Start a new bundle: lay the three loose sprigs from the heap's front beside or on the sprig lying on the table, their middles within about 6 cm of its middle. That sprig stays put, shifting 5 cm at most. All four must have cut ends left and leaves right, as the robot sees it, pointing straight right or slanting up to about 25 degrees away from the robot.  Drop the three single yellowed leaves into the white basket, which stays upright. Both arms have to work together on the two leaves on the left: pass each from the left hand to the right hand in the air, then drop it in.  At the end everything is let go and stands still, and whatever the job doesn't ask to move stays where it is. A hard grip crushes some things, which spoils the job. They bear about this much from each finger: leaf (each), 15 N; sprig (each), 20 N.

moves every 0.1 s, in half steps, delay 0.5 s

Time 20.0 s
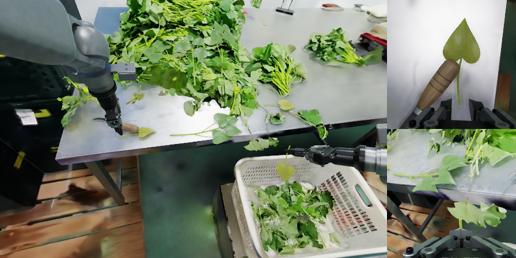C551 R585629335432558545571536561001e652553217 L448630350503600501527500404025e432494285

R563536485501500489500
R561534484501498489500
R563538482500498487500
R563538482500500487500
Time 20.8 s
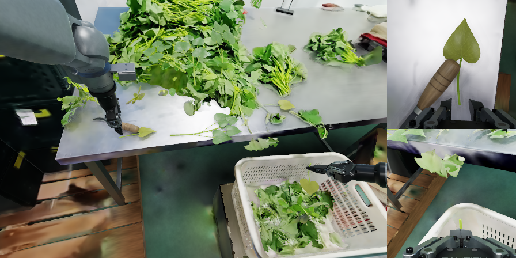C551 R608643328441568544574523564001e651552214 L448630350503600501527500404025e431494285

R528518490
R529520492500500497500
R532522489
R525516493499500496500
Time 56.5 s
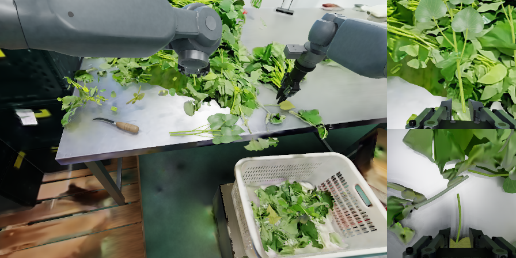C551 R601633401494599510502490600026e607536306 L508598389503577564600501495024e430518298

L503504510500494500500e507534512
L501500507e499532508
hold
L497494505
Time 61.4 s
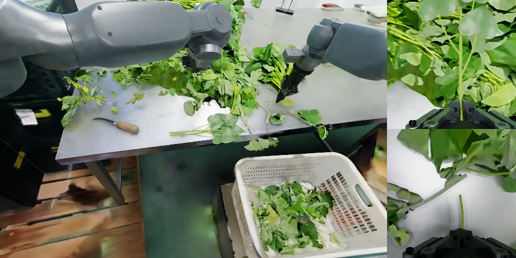C551 R601635402493599511503489599001e606535306 L508599398496577563600501506005e435532304

hold
L497502500
hold
hold
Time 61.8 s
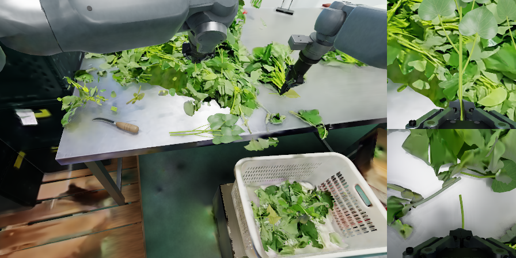C551 R601626402493599512503488599001e608531305 L508588394496577564600500506005e432527302

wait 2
R511500478500504503500 L494500477502516499500
R522498457499508506500 L491500454502532499500
R533494445501508507500 L488498443503538497500
R529494443501506507500 L495498440503540497500
R528496439499508508500 L492504439503540497500
R528496439499508508500 L493504441503540497500
R529496440501508507500 L491512441503540497500e437484441
R527496442501508507500 L492516442503540497500e444476440
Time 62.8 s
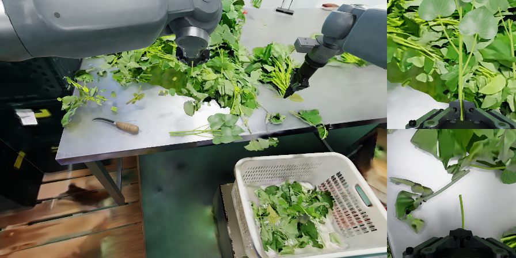C551 R604626398492599511506489599001e612529302 L506589390503577564600500495005e425528299

R526498440502508509500e546490439 L486524444503538500500
R527500442502508509500e544494436 L487532449502538499500
R528504439499508508500 L490540456500538497500e466500458
R525506441501508507500 L490546465500538497500e478488466
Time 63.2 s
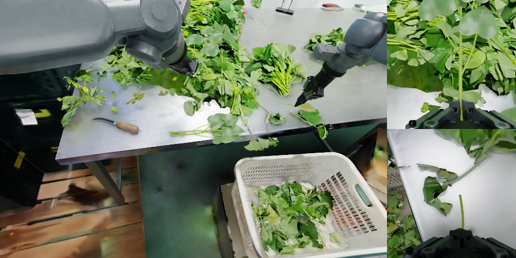C551 R612625384487598512514490599001e626526289 L504590377526575561593498463005e407530287

R525510441501510507500 L488550476502538499500
R522514441502510509500 L487556487502536499500
R523518443502508509500 L488558494503536497500e505494506
R520520442499508508500 L489556499503536497500e515490516
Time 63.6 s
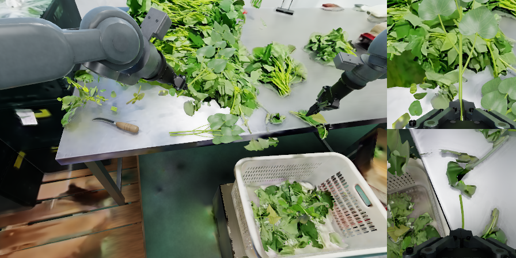C551 R617626373483598513520491598001e635525277 L502594367542573554580499440005e397530277

R519524444499508508500 L487558503503536500500
R519526444501508507500 L490558503502536499500
R517532445502510509500 L490560503502536499500
R514532447502510509500 L491558505503536500500
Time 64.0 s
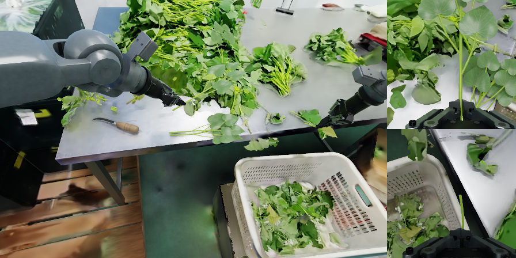C551 R624629359478597514528492596001e645529262 L501606361559571538556498417005e394530273

R515536449501510507500 L492558506503528500500
R512538452500508510500 L493558508503520500500
R511542453502508509500 L494550505500510500500
R512544454501510507500 L497540505
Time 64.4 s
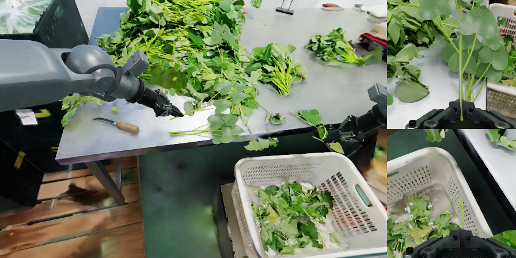C551 R629634347474595515534494594001e650536249 L500618359569569521530499405005e397531278

R508546455499510508500 L498520504500500500517
R509550457501508507500 L500506503501500502517
R509552454501508507500 L490474500503496500516
R508552455499510508500 L481452495502492499507
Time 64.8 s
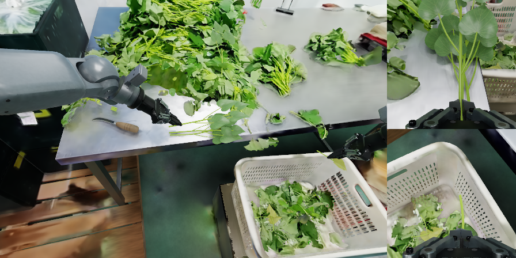C551 R632641337470594517540496592001e652544238 L500628359572569509512501401005e402536284

R505544465499508506500 L481436495500484497500
R507536471501506504500 L488434494502478496500
R503518485501504504540 L499430496502476496500
R502506496498502501540 L505432496501476494500
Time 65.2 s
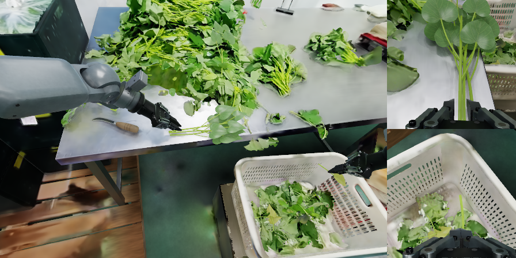C551 R634652327466592520547498588001e653551228 L499633359572569509512500401020e403538285

R500498503500500500538 L513428500503478495500e473494460
R500498503502500499519e499506496 L513432503502476496500
R501500502503500500508 L523432510501476494500
R497498503 L527436517502476496500
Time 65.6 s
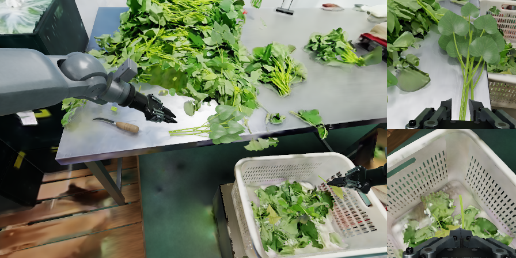C551 R635660320463590521551501586007e652555223 L494621359571568519526501403024e396533277

R496478498 L533448528502476496500
R492456493 L537456537502478496500
R486440496 L542470543502478496500e530476535
R486436496 L543480547502476496500e537476542
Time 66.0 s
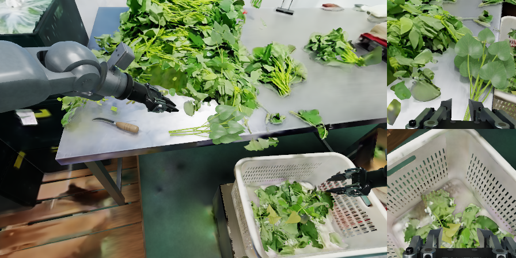C551 R636661320463591521551501586049e652555222 L495607361568565533544500410024e391531270

R488436494 L542490549502476499500
R487436493 L543494553503476497500
R487436493 L542498556502476496500
R488436494e497492484 L541502554502476496500
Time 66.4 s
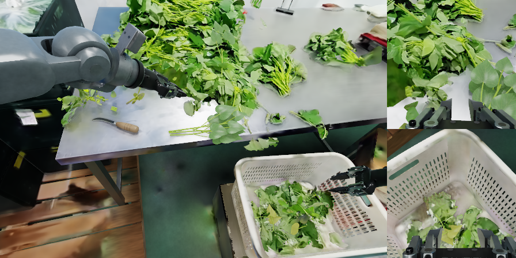C551 R635655318463590521551501586050e651558218 L501597368563563547560499420024e393529272

R491442495e500484487 L541502557502476496500
R491450492 L541506557502474496500
R496472495 L539504558502474496500
R502492499 L542504556502476496500
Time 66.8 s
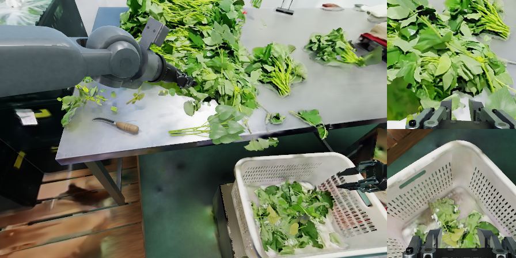C551 R632642317463590521551501586050e650560213 L509596378554561558574498433024e401527281

Re502480499 L539502558502474496500
Re503476500 L539506558502474496500
L541504560502474496500
L538504557502476496500
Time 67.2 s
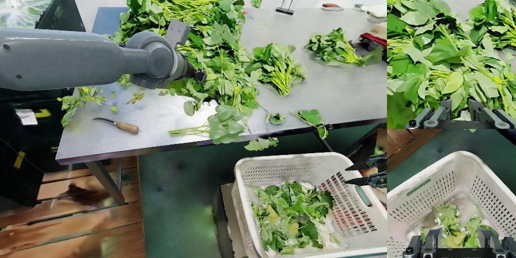C551 R630631316462590522551501586050e650559211 L517597390543559568586497449024e412529291

L525498537502486496500
L516500533500486497500
Re504476502 L516500536500484497500
Re503474503 L527500530500488497500
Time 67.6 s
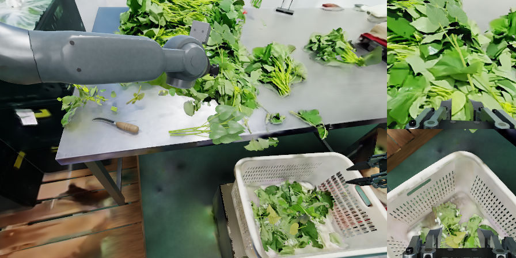C551 R630631315463590522551501586050e650557210 L525599401531557576594495466024e426533300

L516500526502488499500
L513498523502490499500e529524510
L514500517500494497500e522526508
L510500515500494497500
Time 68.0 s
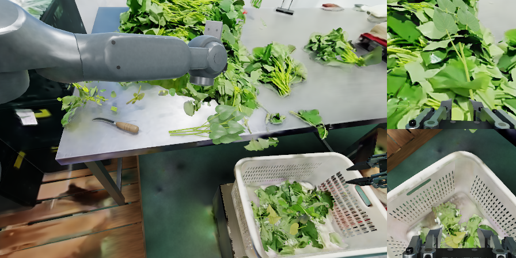C551 R630631315463590522551500586050e650556210 L530600408522557579597493478024e437536305

L509498514502494499500
Re503480503 L509498511
Re503478503 L507500512502496499500
L509498511502494499500
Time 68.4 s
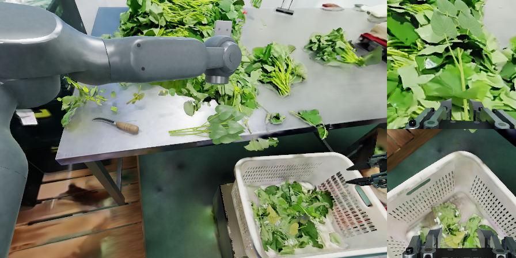C551 R630631315463590522551500586050e650554210 L533601413517556581599492485024e445539308

L511500507e515520503
L507498505e506518501
hold
L500496503
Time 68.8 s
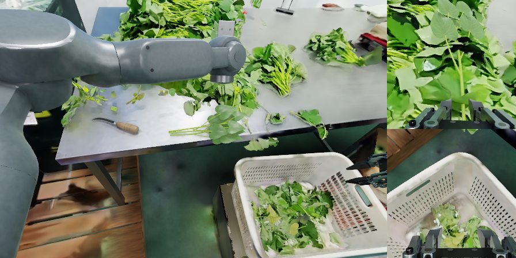C551 R630631316463590522551500586050e650552210 L535601415515556582599491488024e448541308

L501496502
hold
hold
hold
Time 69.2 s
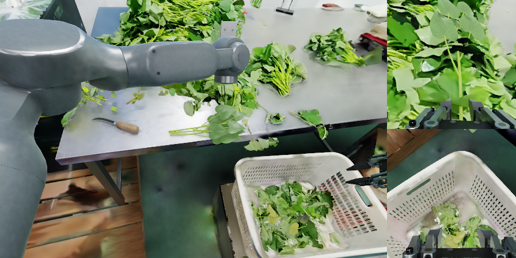C551 R630631315463590522551500586050e650551210 L536601416513555582599491490024e450544309

L501502504
L503506507
L503508507
L503510507497498500500
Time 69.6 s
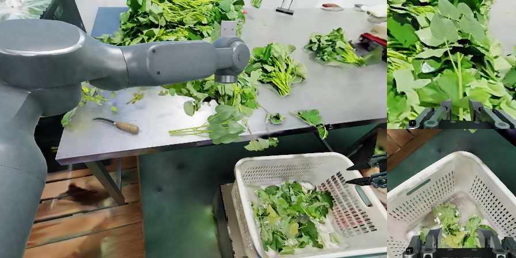C551 R630631315463590522551500586050e650551210 L536601416513555582599491490024e450544309

L502510509
L502510509e506520501
L502510509e503524500
L502510509
L502506509
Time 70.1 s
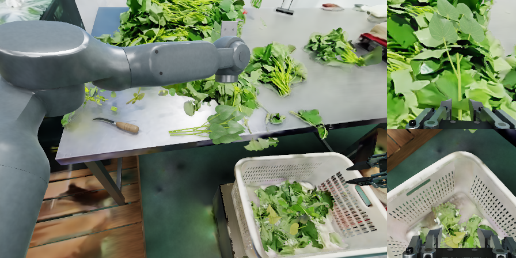C551 R630631315463590522551500586050e650551210 L536601418513555582599491491024e451545309

L502508509
L503510507
L503510507
L502510509
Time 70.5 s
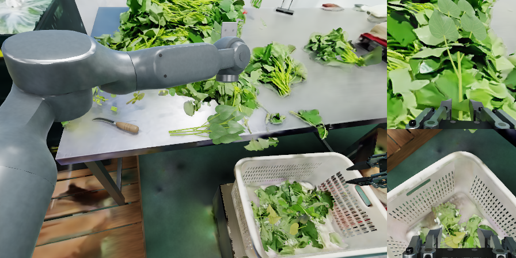C551 R630631315463590522551500586050e650551210 L537603420512556582599491491024e453547309

L500510510
L500510510e507516499
L502508509e508518501
L500500500
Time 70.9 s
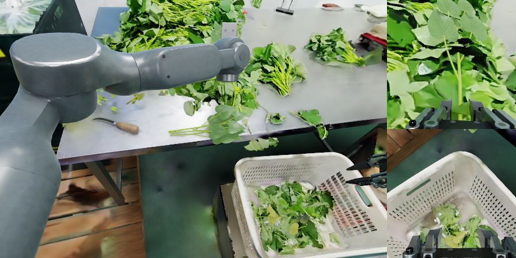C551 R630631315463590522551500586050e650551210 L537604421512556582599490492024e455548310

L500500500
hold
hold
hold
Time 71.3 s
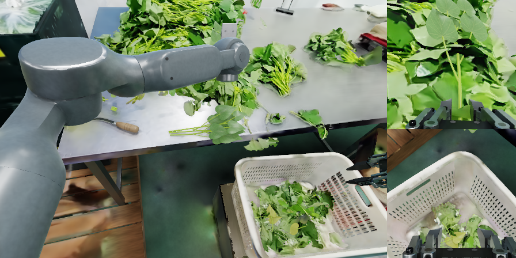C551 R630631315463590522551500586050e650551210 L537605423512556582599491491024e456550310

hold
L500500500500500500489
L500502500500500500489
L500502500500500500492
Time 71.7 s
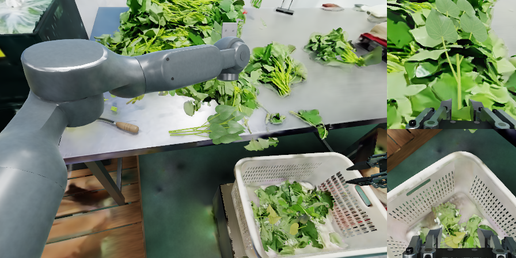C551 R630631315463590522551500586050e650551210 L538605424512556582599491491024e456551310

hold
hold
hold
hold
L502504506500500500492
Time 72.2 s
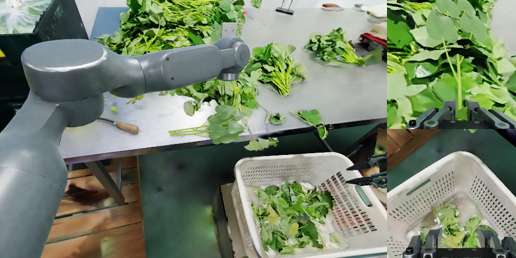C551 R630631315463590522551500586050e650551210 L537605424512556582599491492015e456551310

L502506509500500500492
L499504506500500500495
hold
hold
hold
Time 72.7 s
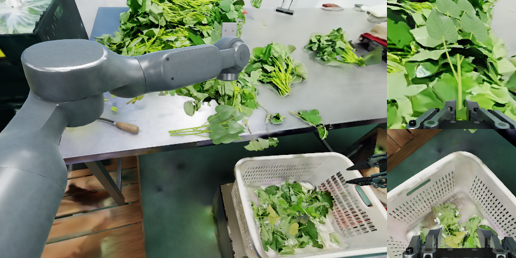C551 R630631315463590522551500586050e650551210 L538605424512556582599491492012e457551310

L498504504501500502507
L499504506
L498504504
L497504500
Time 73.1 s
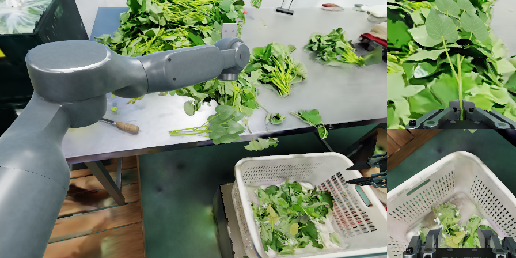C551 R630631315463590522551500586050e650551210 L538606425513556582599490491005e458551310

L496504498
L496504498
L500500500
hold
hold
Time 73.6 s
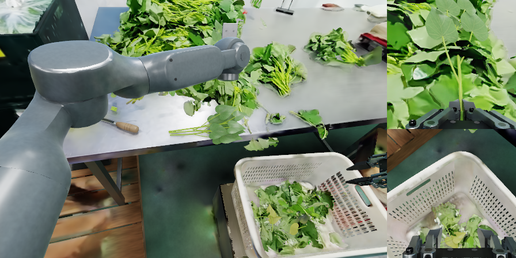C551 R630631315463590522551500586050e650551210 L538606425513555582599491491005e458551310

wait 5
L500482497
L499464496
L501440489
L502426483
L503424475
L503428469
L504454479
L508480491
